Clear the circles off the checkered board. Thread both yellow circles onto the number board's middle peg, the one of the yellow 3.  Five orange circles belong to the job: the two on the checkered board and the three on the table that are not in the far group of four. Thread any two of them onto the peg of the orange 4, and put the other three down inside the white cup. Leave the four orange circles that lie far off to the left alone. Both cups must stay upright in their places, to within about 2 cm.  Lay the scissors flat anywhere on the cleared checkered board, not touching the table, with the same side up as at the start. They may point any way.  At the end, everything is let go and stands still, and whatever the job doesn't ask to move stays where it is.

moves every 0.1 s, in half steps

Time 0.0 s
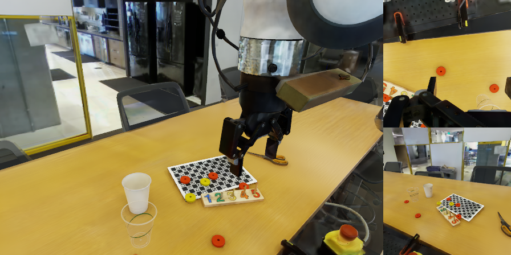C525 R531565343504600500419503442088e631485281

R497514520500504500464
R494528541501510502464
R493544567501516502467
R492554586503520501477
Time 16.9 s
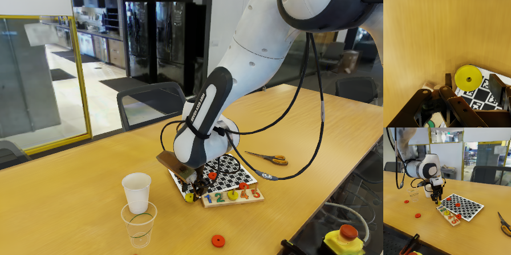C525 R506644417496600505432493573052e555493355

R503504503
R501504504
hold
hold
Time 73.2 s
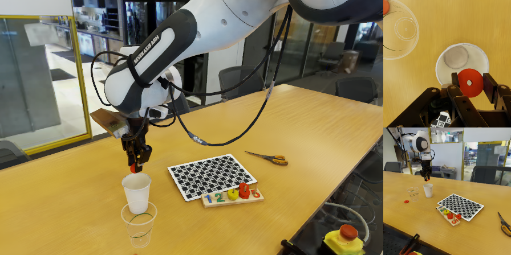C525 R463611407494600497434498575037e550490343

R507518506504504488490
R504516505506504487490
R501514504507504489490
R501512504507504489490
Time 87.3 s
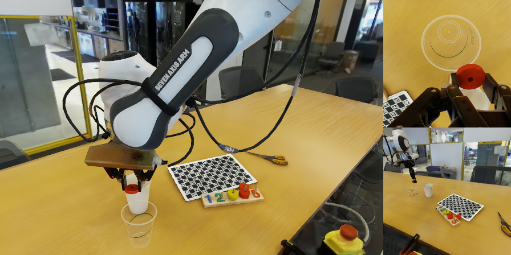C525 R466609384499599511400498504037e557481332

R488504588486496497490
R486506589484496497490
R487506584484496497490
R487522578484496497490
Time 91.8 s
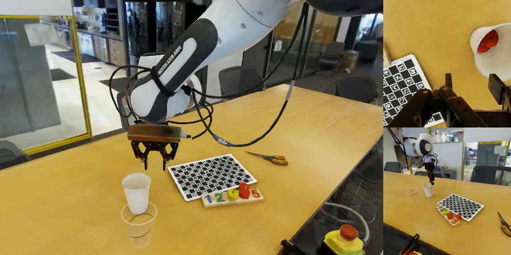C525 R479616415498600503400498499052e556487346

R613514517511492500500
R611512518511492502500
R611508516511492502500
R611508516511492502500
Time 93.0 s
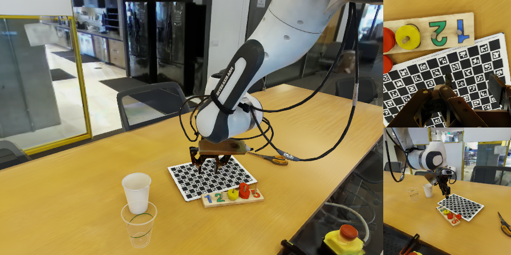C525 R522628428495599512401496490052e569483350

R599510514508492503500
R599510514508492503500
R595510513508492503500
R591512515508494503500
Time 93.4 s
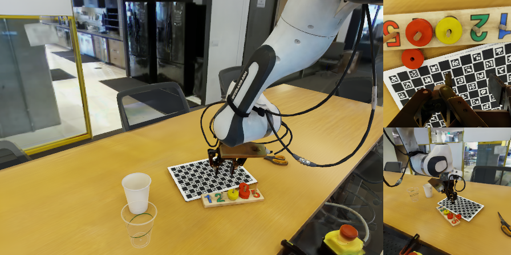C525 R537631432494599515401496487052e573483353

R589514514508494503500
R587518514508494503500
R561514509506494504500
R552524506505494502500
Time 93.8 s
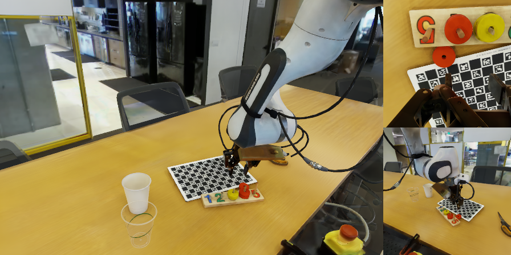C525 R549633435493598517401495485052e578483357

R541528506505494502500
R537532503505496502500
R529526502505496502500
R519528499
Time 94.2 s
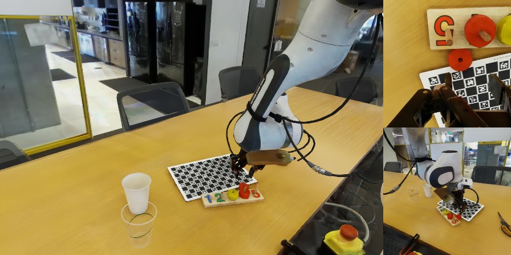C525 R555637437492598518402495483052e581485361

R509526496
R504526494
R502524495
R503522497
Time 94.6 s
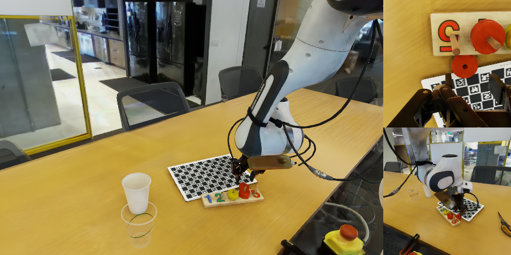C525 R556641436491598519402495482052e581488364

R504520500
R504520500
R503518503
R501512504
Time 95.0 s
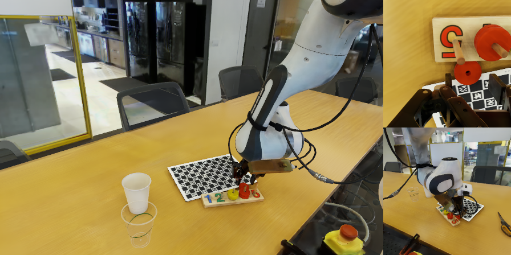C525 R556644435491598519402495483052e581489365

R500506504
R500502504
R500500504
hold
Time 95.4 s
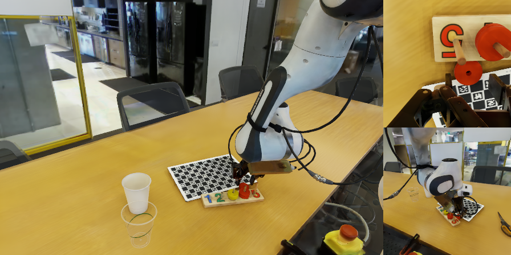C525 R556645436491598519402494482052e581490366

hold
hold
hold
hold
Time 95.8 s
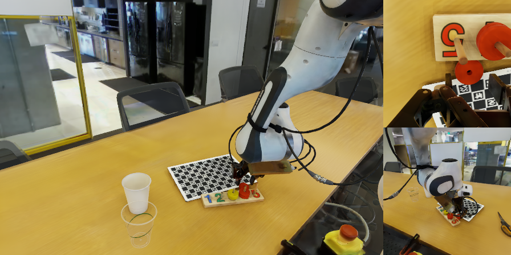C525 R556645436491598520402494482052e581490367

hold
R501510497
R501520497503500501500
R501522497
R500520496
R501512497
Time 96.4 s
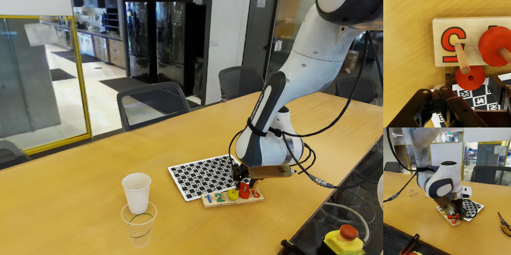C525 R556647436490597521402494482052e581492369

R499504498
hold
hold
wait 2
R501498502500500500460
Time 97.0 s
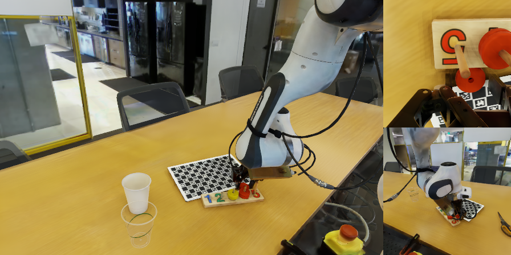C525 R556648436490597521402494482051e581492369

R501498502500500500460
R501498502500500500460
R501498502500498500461
R500498500500498500463
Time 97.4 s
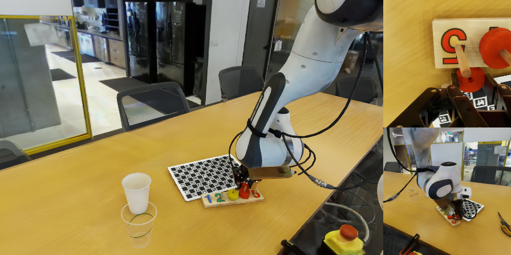C525 R556648436490597521402494482037e581492369

R500500500500500500463
R498474501498500501463
R499450503
R492422501496500500490
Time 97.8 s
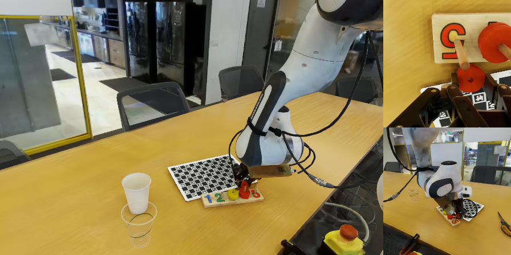C525 R556646437490597522402494482037e581491368

R487404494492500497490
R470400482492500497490
R453404473492500495490
R432424462492502495490
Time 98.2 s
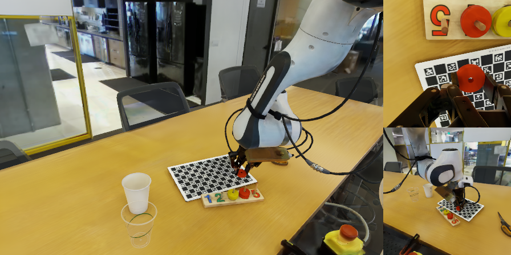C525 R551633438490598520402494480037e581484359

R422444452490504495490
R419460449490504495490
R418470454492504495490
R421472460492506495490
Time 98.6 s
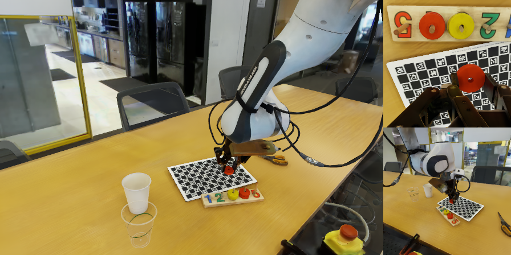C525 R537627432491598517402494479037e577481352

R420474464492506495490
R418472465491506493490
R419472467491506493490
R419470467493506492490
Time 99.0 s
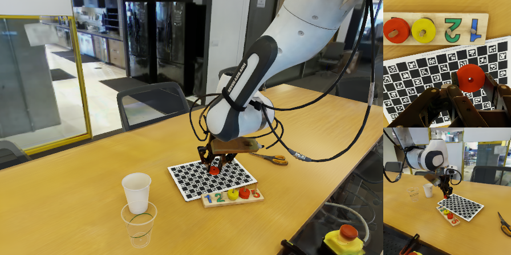C525 R524625427492599513402494480037e573481349

R419470467493504494490
R419472467493504494490
R421472468493506492490
R419474467493506492490
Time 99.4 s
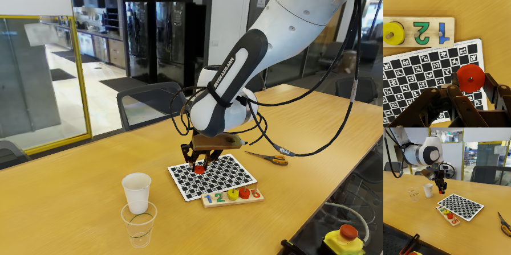C525 R511621423493599511402495480037e570480347

R415474468493506492490
R413478469493504492490
R411482469493504492490
R410486470493504492490
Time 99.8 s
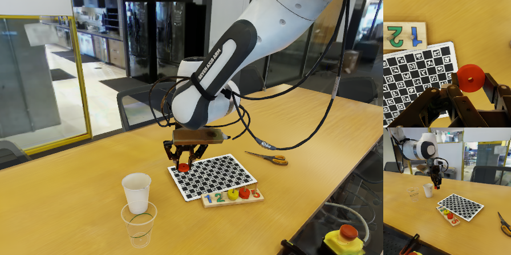C525 R499616419493599508402495480037e567481345

R410490472493506492490
R408490473493506492490
R408490471493506492490
R408490471495506491490
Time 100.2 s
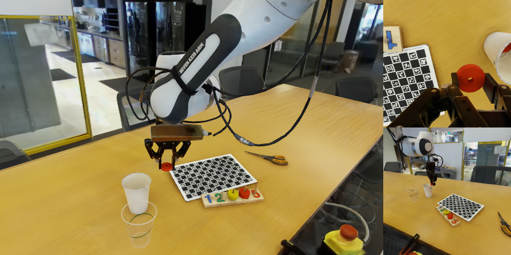C525 R486613414494600505402496480037e563483345

R408490471495506491490
R408492471494506489490
R408508473494504489490
R411526474494504489490
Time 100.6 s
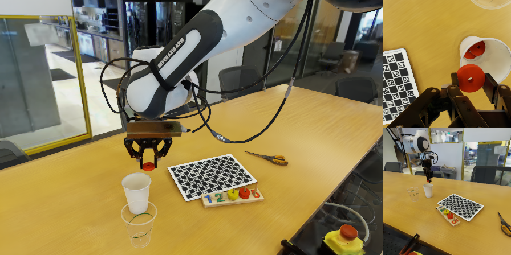C525 R471610409496600502402497480037e557486346

R431558481495504491490
R453578488495506491490
R472572494497506493490
R482566498498506494490
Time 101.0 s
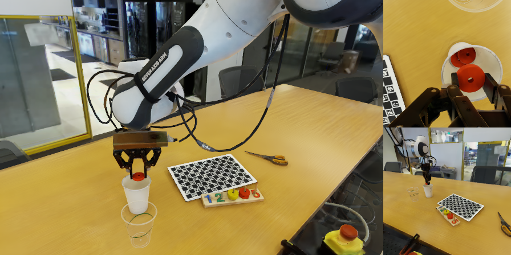C525 R465619407498600499402498480037e551492349

R485556499500506496490
R487548499
R489542498
R489536498
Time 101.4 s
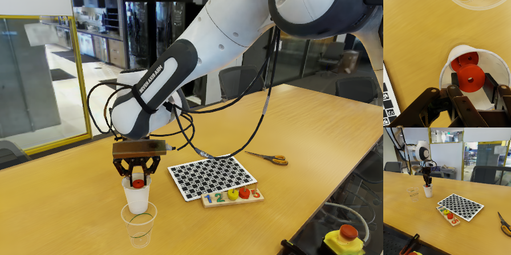C525 R465625407499600498402499480037e548495351

R489532498
R491528499
R491528499
R491528499
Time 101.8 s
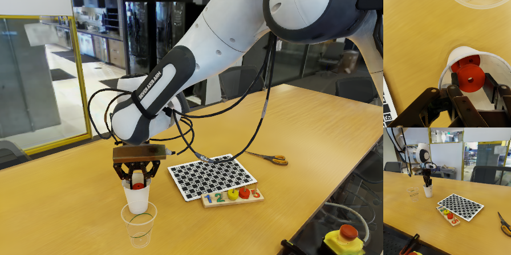C525 R465628407499600498402499481037e547497352

R491526499
R491520499
R491514499
R491510499
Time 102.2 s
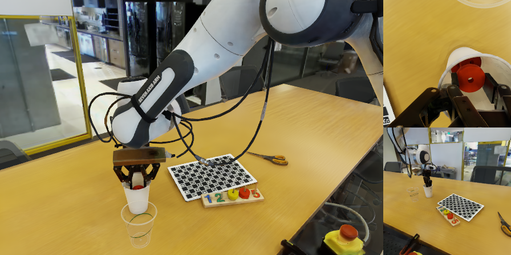C525 R465631407499600498402499481037e546498352

R493508498
R493506498
R497506499
R499504503
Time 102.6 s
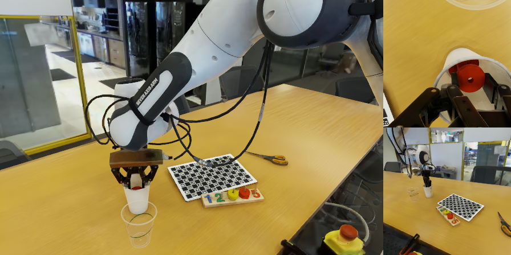C525 R463631407500600499402499482037e545499352

hold
R503500503
hold
hold
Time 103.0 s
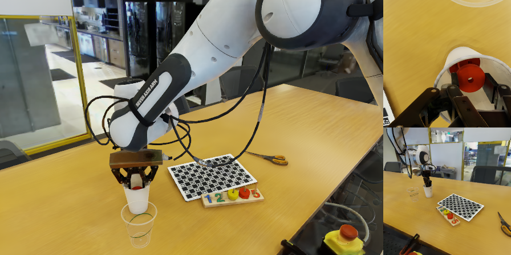C525 R463632407500600500401500483037e545499352

hold
hold
R501498497500498500514
R501498497500498500506
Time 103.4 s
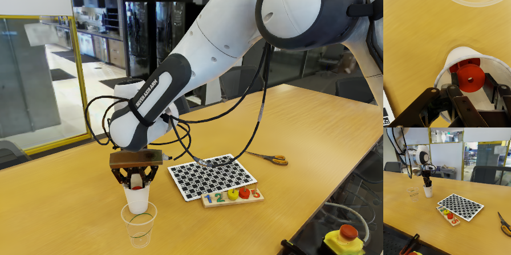C525 R464632408500600500402500483040e545499352

R501474497500498500506
R501448497
R503420497498496501517
R509398496497494499517
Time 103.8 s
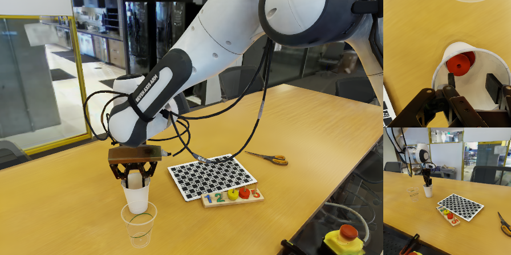C525 R462627409499600501402499482050e546498351

R525390499497490497515
R540392504497484497505
R564420516495482498500
R587448527495480498500
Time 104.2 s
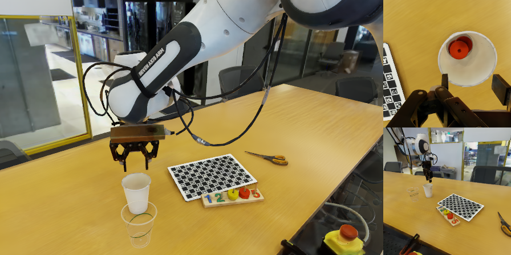C525 R463614411498600502402499478060e550492348

R603480534494480496500
R607500534494480496500
R604508531495480498500
R597510532496480500500
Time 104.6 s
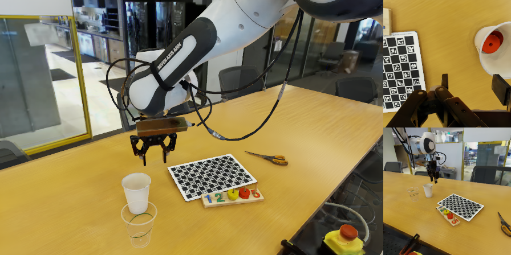C525 R476613419500600501405501470060e556489350

R594508533496480501500
R591508532497480503500
R590506534497480503500
R590506534497480503500
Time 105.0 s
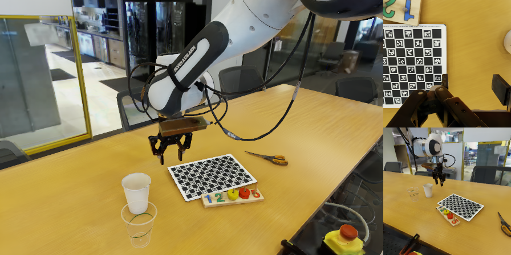C525 R491617427501600501408502461060e560488353

R587506533497480503500
R587506533497480503500
R587508533498480505500
R586508534498480505500
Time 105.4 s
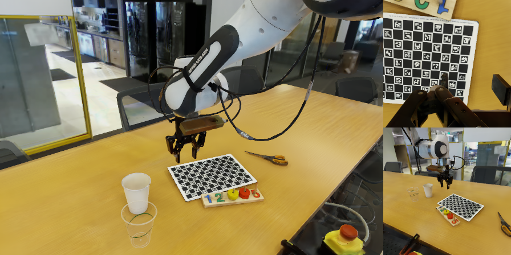C525 R502619434502600501411502454060e563488356

R586508534498480505500
R584508535498480505500
R581508533496482506500
R580510536496482506500
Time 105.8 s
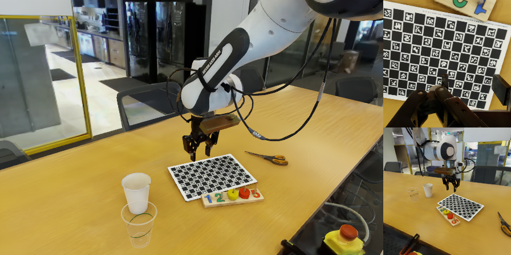C525 R516622442502600501416502445060e568488359

R581514538496482506500
R577516539498480505500
R576520542498480505500
R576524542498480505500
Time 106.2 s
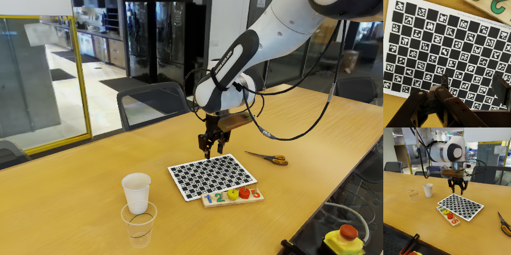C525 R527623448502600501421502439060e572489361

R575524544498482505500
R573524547498482505500
R573522551498482505500
R570522555498482507500
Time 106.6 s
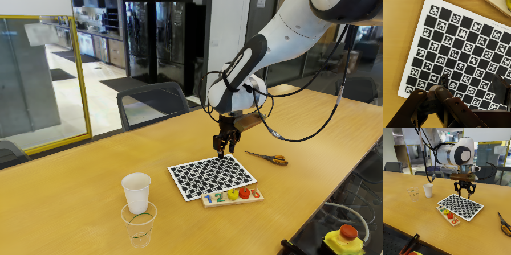C525 R542626455502600501427502432060e576491366

R569522557498482507500
R569524557498482507500
R569524557498482507500
R569524557498480507500
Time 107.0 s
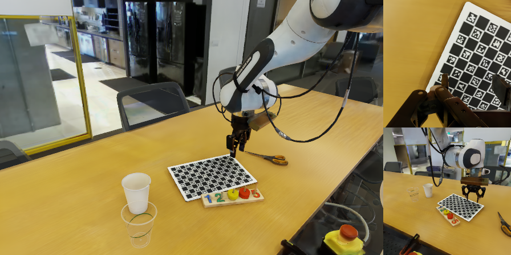C525 R554629463502600501433502426060e580494370

R569524557498480507500
R566524556498482507500
R566524556497482508500
R566524556497482508500
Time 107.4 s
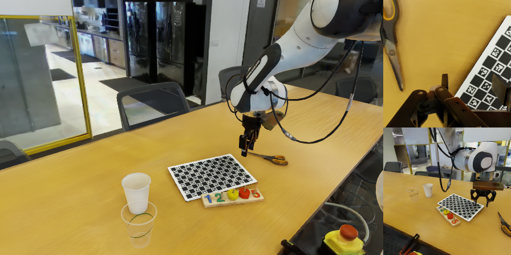C525 R566632471502600502439503420060e584498375

R565524554497480508500
R565524554494480507500
R565524552494480507500
R564522555494482507500
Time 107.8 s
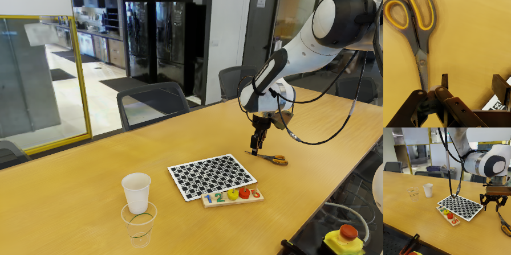C525 R579635479503600502447503415060e589503380

R563524553494482507500
R560524550495482508500
R543520539497486508500
R532524533497488508500
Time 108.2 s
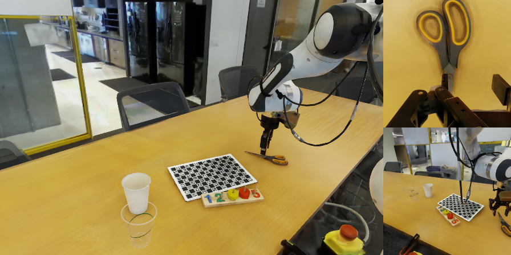C525 R589638485502600502452503412060e593508384

R523524526496488506500
R517524521494488507500
R513522518494490507500
R513520517496492506500
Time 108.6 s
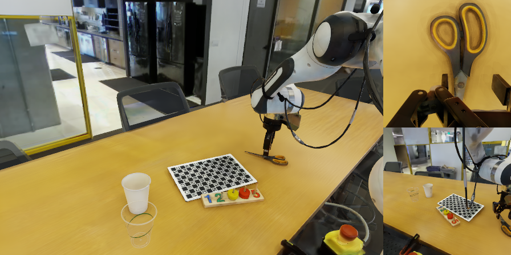C525 R592641488502600501456502410060e595513386

R507514512496494506500
R503514507496494506500
R500514504496496506500
R496516501496496506500
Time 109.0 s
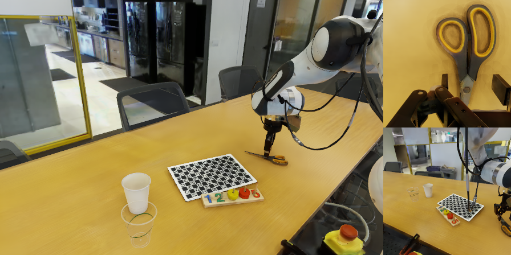C525 R593644489502600501457502410060e595515387

R496520501496496506500
R496516501496496506500
R498510501498496505500
R498504501498496505500
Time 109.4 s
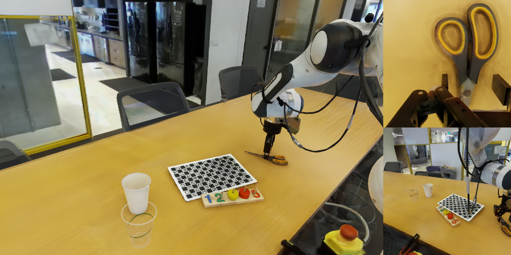C525 R593646489502600501457501410060e595517388

R499500503498496507500
R497500503498496507500
R497500503498496507500
hold
